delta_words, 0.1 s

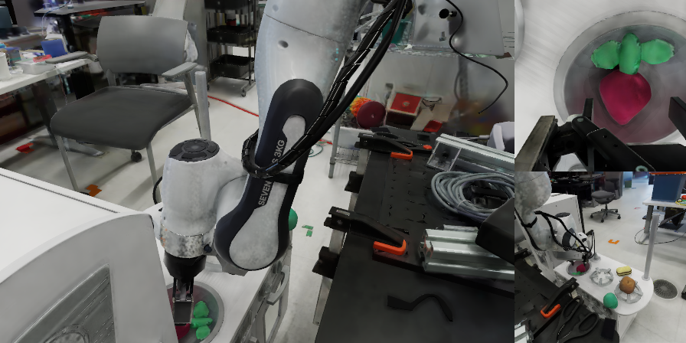R -147 574 422, -17 99 -3, 14 0 -99, 74. Camera 598, 0 54 84, 100 0 0

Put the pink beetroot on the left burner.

R left 13 down 46 near 4 cw 2 open 1
